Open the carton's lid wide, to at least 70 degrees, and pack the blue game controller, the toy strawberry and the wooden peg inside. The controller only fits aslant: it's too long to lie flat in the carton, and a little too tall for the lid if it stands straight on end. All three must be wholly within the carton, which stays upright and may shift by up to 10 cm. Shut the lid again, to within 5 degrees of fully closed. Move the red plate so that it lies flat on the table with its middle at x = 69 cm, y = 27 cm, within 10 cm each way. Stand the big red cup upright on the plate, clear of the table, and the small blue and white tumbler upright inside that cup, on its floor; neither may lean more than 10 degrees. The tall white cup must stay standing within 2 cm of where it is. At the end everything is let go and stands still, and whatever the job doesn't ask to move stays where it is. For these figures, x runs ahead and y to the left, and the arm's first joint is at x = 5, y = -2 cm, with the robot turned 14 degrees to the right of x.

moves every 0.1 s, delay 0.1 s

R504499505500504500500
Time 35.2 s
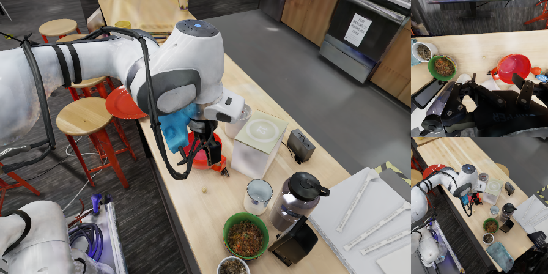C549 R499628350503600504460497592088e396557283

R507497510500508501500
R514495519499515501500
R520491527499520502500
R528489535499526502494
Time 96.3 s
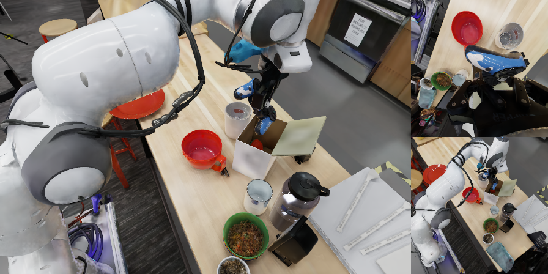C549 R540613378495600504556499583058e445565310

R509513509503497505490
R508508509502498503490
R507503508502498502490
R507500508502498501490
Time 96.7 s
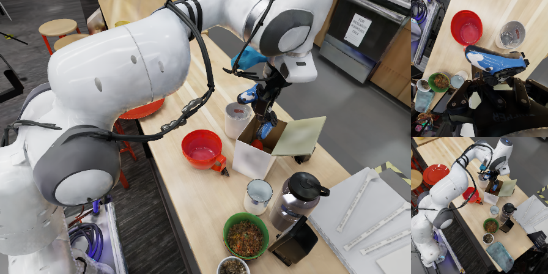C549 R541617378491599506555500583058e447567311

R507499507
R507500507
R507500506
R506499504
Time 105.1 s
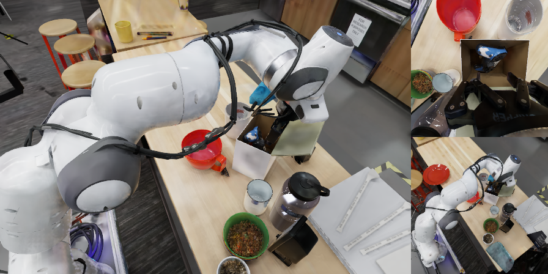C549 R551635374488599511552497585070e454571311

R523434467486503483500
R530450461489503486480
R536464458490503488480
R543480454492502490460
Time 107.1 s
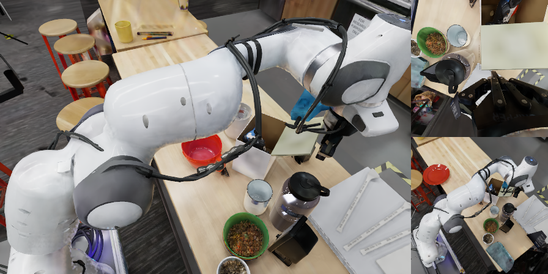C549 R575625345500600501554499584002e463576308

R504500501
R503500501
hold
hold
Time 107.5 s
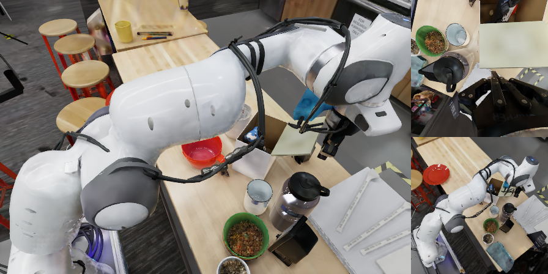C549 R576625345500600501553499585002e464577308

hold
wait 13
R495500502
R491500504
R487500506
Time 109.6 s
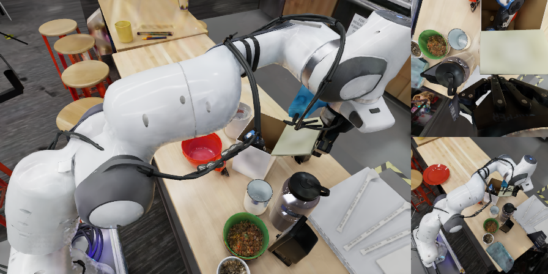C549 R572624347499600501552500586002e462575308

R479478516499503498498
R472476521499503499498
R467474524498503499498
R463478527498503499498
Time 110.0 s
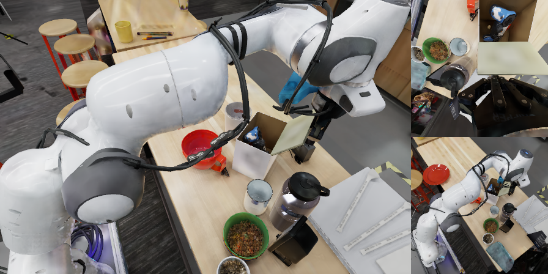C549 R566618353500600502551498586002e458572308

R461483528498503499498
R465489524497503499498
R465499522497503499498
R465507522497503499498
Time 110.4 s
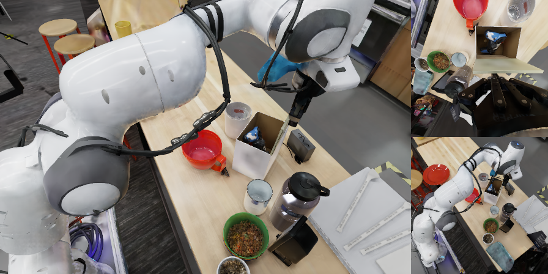C549 R556612363499600503551497586002e452569309

R468511520497503499498
R471518520497503498498
R474524520498503497498
R478526518498503496498
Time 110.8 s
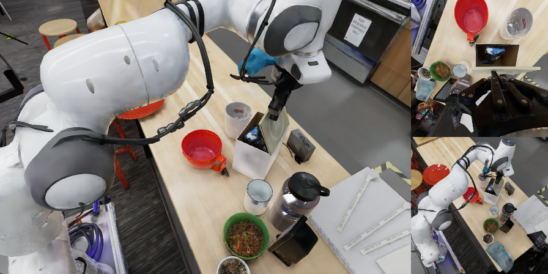C549 R545615371497600502551500586002e446566309

R481531515498503496498
R484532511498503496498
R487531507498503496498
R491524504499503496498
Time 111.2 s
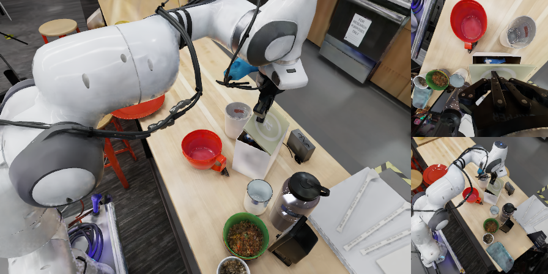C549 R538625377497600501551500586002e442564309

R495519501499503496498
R498515500499503496498
R499513500499503496498
R500512500499503496498
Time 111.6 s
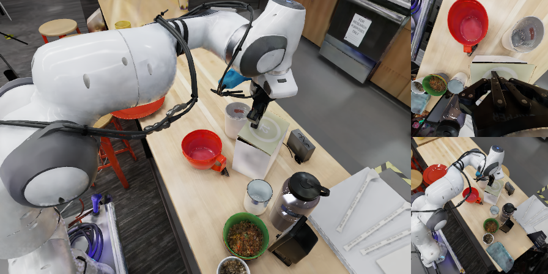C549 R536630377496600501552501586002e440563308

R501511501499503496498
R501510501499503495498
R502509501499503495498
R502508501499502496498
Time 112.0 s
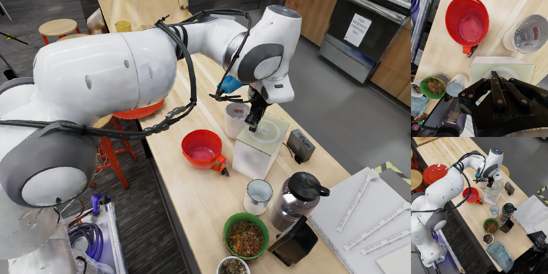C549 R536634378497600501552501585002e440563308

R502506500499502496498
R502505500499502496498
R502505500499502496498
R502505500499502497498
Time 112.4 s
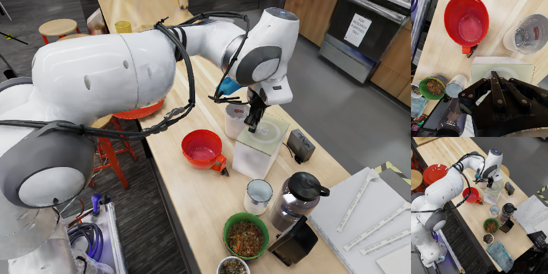C549 R536635378497600502552500585002e439562308

R502505500499502497498
R502504500499502497498
R502504500499502497498
R502504500499502497498
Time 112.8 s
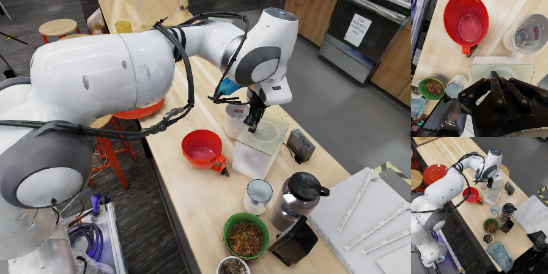C549 R536635378498600502552499585002e439562308

R502504500
R502504500
R502504500
R502504500
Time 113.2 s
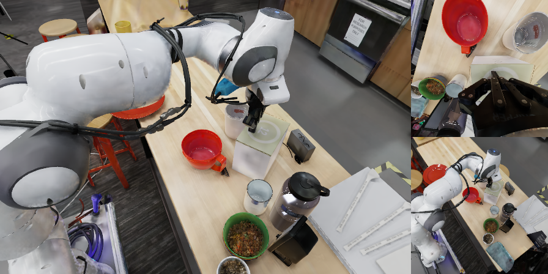C549 R536635378500600501553499585002e438562307

R502504500
R496496504
R489488508
R475481516
R462474522499499500498
R447478527499497500498
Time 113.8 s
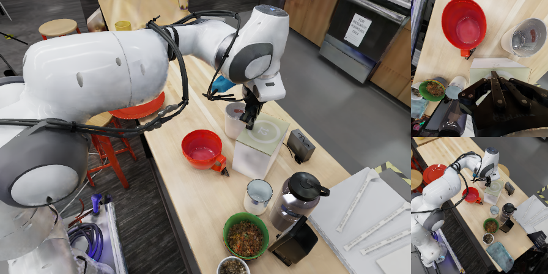C549 R531633382501600501553498585002e435561307

R438485529499496500498
R431494531499495500498
R427501532499495500498
R427504534499494500514
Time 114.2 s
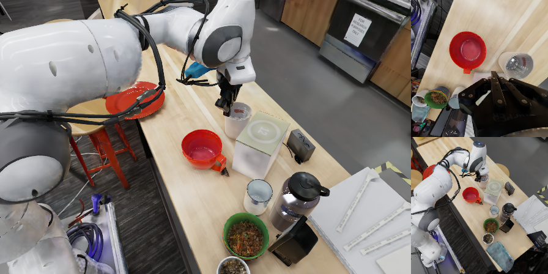C549 R514630392500600501549499587002e430559306

R429505535500494499507
R430505536500494499512
R431505537501495499500
R432504538501495499513
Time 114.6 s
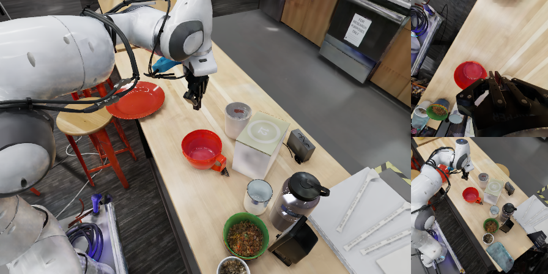C549 R490634404499600500543501591014e423558306

R432504539501495499507
R433503540501494499512
R433503541501494499507
R434503543501494499513
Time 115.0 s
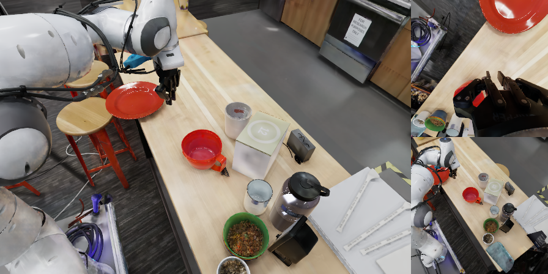C549 R466637416500600499536501593029e419558307

R435505546501494500508
R435507548501495500513
R436507552501495501507
R435505555501494501512
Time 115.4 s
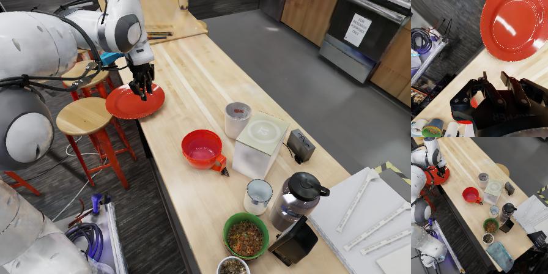C549 R443640426502600500530500596044e417558310

R435504557501494502507
R435504558501495502512
R434504559501495502508
R434508559500495503512
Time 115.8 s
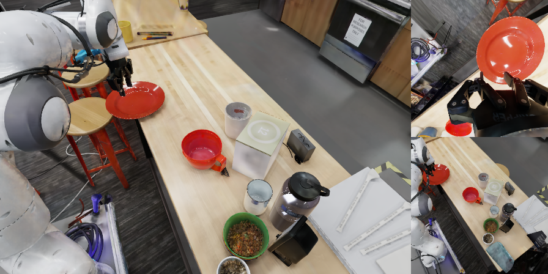C549 R421643439503600501522499597059e418561319

R434512558500494503507
R438524555499496503512
R442533551498497503508
R455540544498499503514
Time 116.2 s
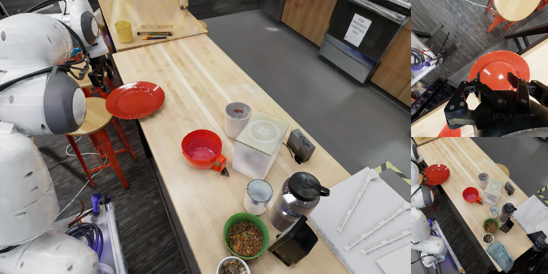C549 R399649451502600502515497599073e417568332

R465542539498500503508
R480534533499501502510
R490524528
R498511523501503502500
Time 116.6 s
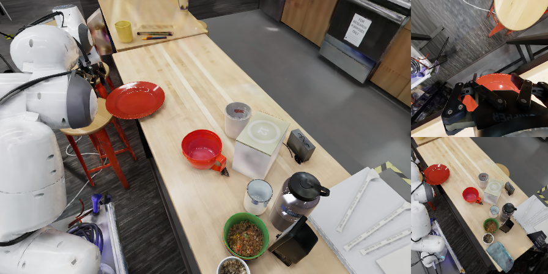C549 R386663458502600499513500599088e416577343

R502501519501503502500
R505495516
R505493514
R505494513
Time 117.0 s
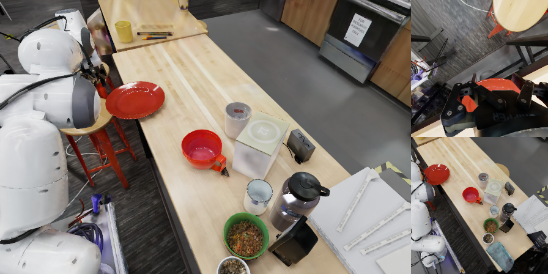C549 R385665460501600500513500599088e416579346

R504496512
R504497510
R502497508
R501497504
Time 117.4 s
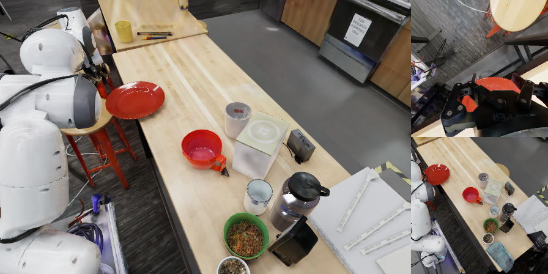C549 R386664462500600501515499599088e416580347

R499497501
R499498499
R499498498
R500499498
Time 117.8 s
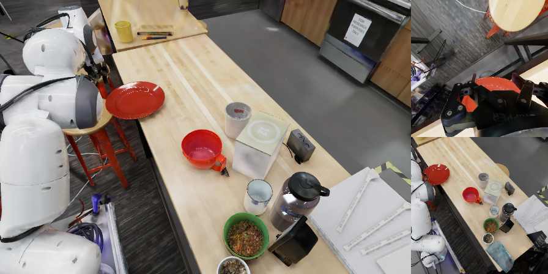C549 R386664464500600501515499599088e415581348

R500500498
hold
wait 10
R501513499
R501525500
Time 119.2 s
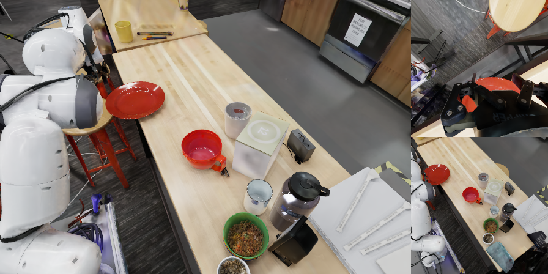C549 R386664463500600500515500599088e415581348

R504533502
R506536505
R512527505
R518516504
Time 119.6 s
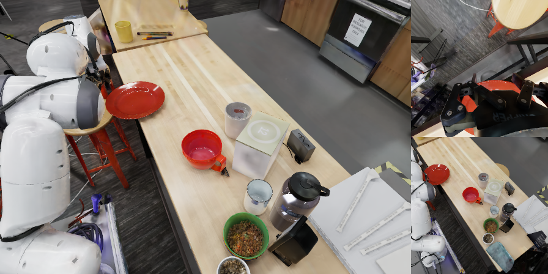C549 R388672462500600498516502599088e416582349

R525506503
R530501501503499500500
R539499498503498500500
R546498495503498500500
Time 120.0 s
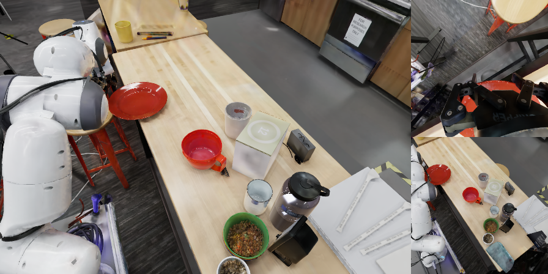C549 R395676462500600498518501598088e418582349

R543497493502497500500
R544496492502497500500
R544496491502497500500
R540497492502496501500
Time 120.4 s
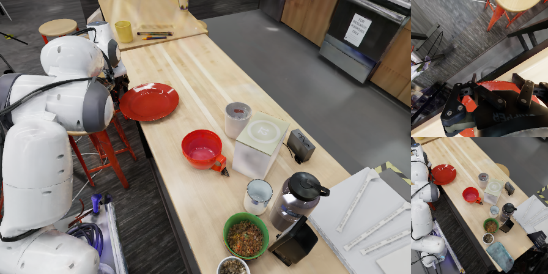C549 R408676461501600499519501598088e422580346

R542497491502496501500
R544497492502496501500
R541497492503497500500
R542498492503497500500
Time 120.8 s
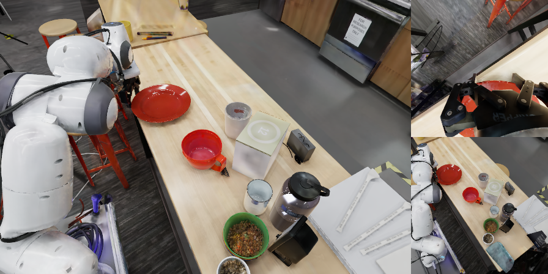C549 R421675458500600498519502598088e426578344

R543498492503496500500
R540498492502496500500
R539497493502496500500
R535497494502497500500
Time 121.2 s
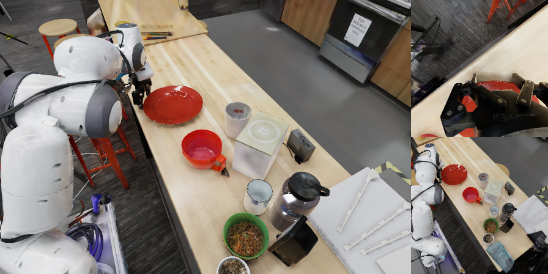C549 R434675456500600499519501598088e429577341

R530497495502497500500
R525498496502496500500
R519498497502496500500
R516498498502496501500
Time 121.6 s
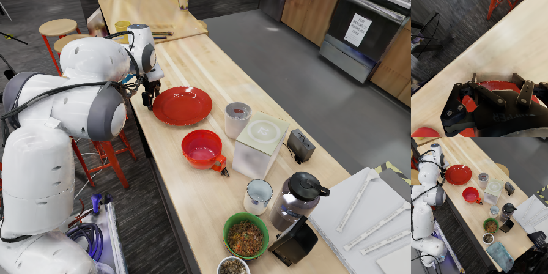C549 R444675454501600499519501598088e432577340

R513497498502496501500
R512497499502497500500
R511497499502497500500
R511497499502497500500
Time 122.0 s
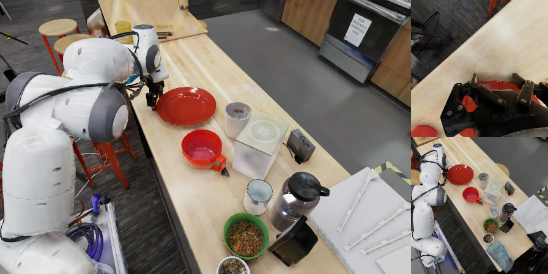C549 R447675453500600498519502598088e433577340

R511497500502496500500
R510497500502496500500
R507497501503496500500
R504497501503497500500
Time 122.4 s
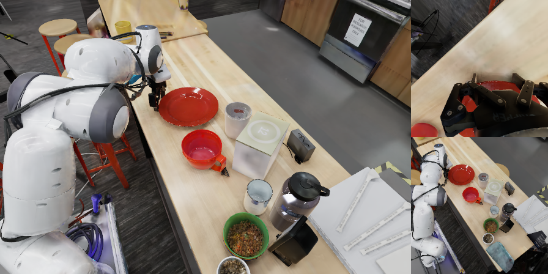C549 R450676453500600498519502598088e434577340

R503497501502497500500
R502497501502497500500
R502498501502497500500
R502498501502497500500
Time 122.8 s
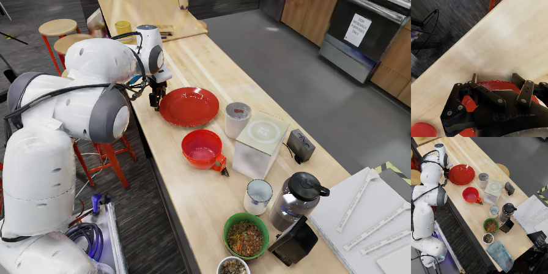C549 R450675453500600499518501598088e434577339

hold
hold
hold
hold
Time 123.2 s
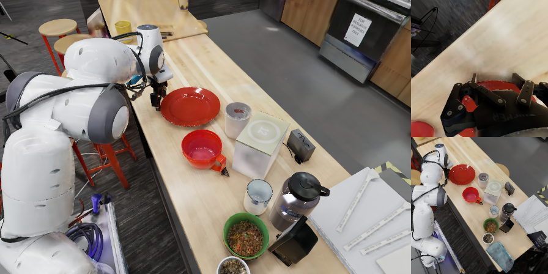C549 R451675453500600501516499599088e434576339

R498500500
hold
hold
hold
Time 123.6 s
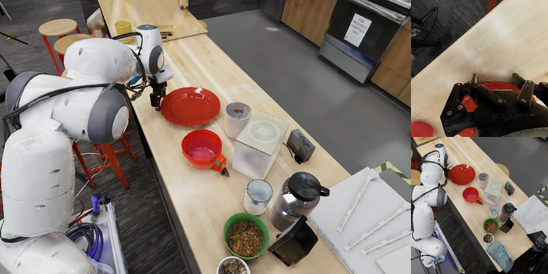C549 R451675453500600501515499599088e434576338

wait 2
R497490501
R494479501
R494467496500502500500
R496459490500503500500
R503452475500506500500
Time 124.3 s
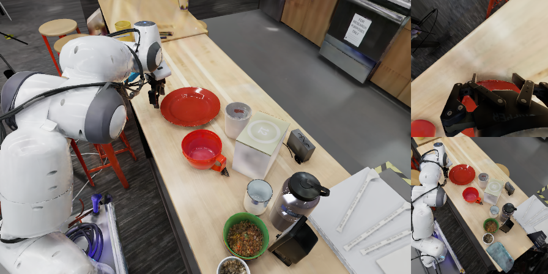C549 R450670454500600502515498599088e433574336

R508450463500509500500
R515449445500511499500
R519449433500513499500
R522457422500514498492
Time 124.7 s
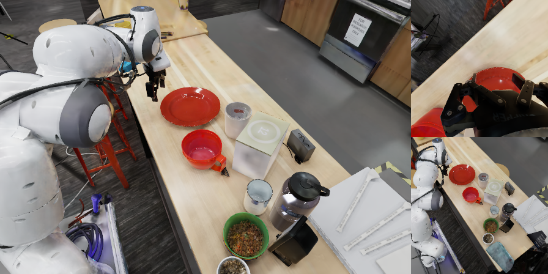C549 R453655446500600505523495597088e429567327

R525465416501515498492
R527476411501515497487
R529484410502515497492
R530491412503514497487
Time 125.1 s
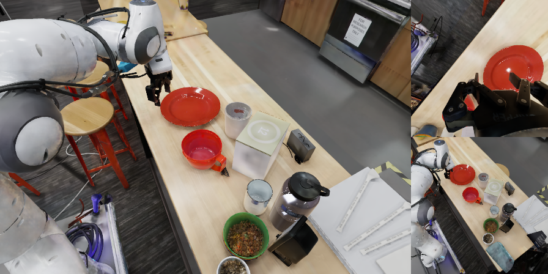C549 R462644420502600506539494592073e418558307

R531494414504514497493
R531495416504513497489
R530494418505513497494
R529495420505513497488
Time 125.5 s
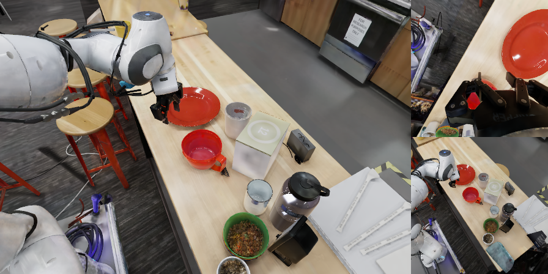C549 R472643398505600507551491586063e408555292

R529497423505513497493
R526504434505509498489
R523511445504506499495
R516514463503502499488
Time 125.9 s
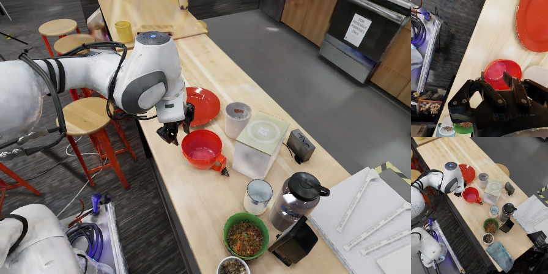C549 R482644372509599510562487577048e397557280

R511514477502501499493
R506508491501500499495
R504502499
R504497502
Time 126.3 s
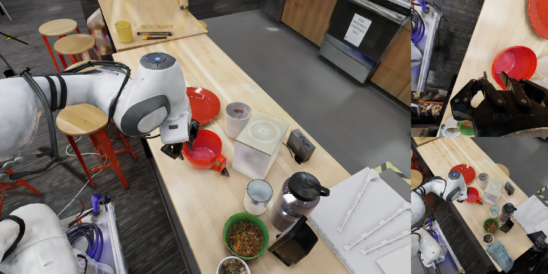C549 R484648366509599510563486576041e394558277

R504495503
R504494503
R504494503
R504495503
R503496503
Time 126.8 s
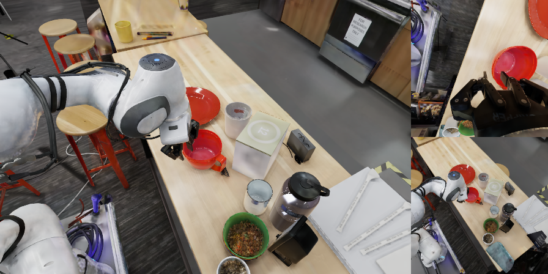C549 R484648366510599511563485576041e394558277

R503497502
R502497502
R502498502
hold
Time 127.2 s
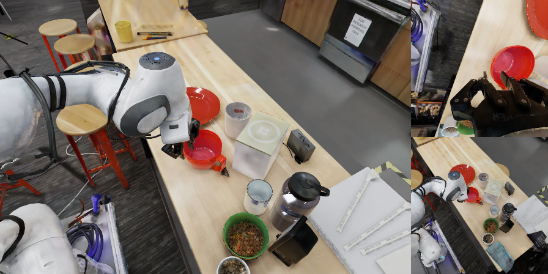C549 R485647366510599512563484576041e394558277

hold
R499502500
R499502500
R499502500
hold
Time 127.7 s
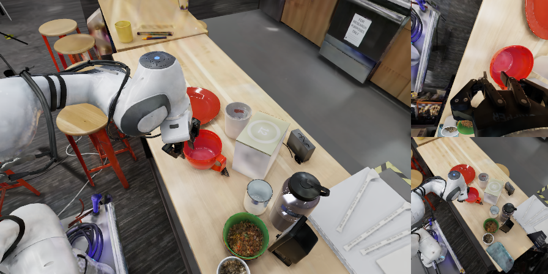C549 R485647366510599512563485576041e394558277

hold
hold
hold
hold
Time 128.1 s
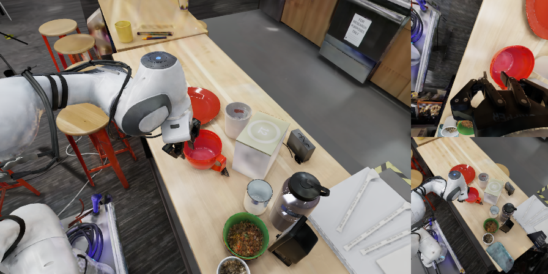C549 R485647366510599511563485576041e395557278

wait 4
R501507501
R502515502
R502520503
R503523504
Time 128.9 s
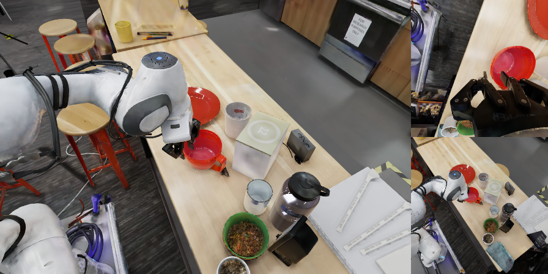C549 R485649366509599510563486577041e395557278

R503522504
R503520504
R502515503
R502513503
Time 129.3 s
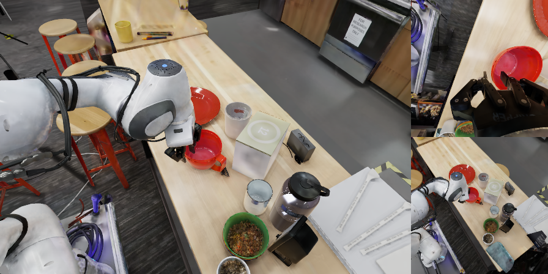C549 R486654367508599510563488577041e398556280

R502513503
R502513503
R501513502
R501511502
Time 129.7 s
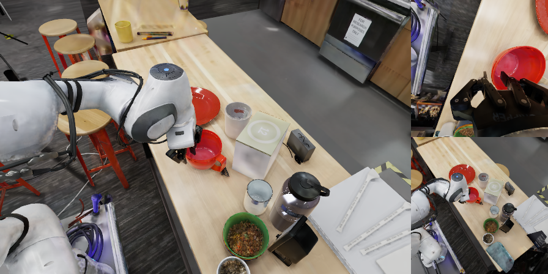C549 R486656368508599510563488577041e399556281

R501508502
R500506502
R500505501
R500504501
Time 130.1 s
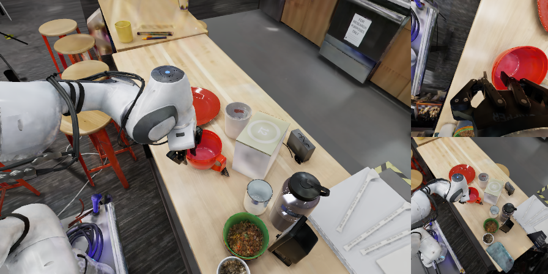C549 R486657368508599510563488577041e400556282

R500504501
R500504500502500498460
R499502500501500499460
R499500499501500500463
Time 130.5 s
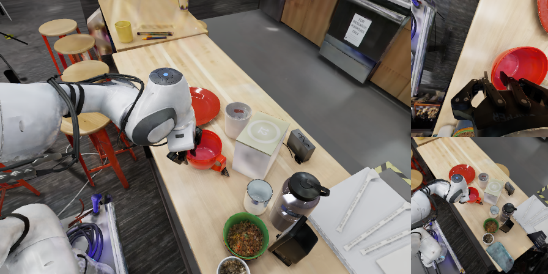C549 R486659368509599511562486577033e400556282

R499499499501500500472
R500498499501500500481
R500498499500500500490
R499498499500500500495
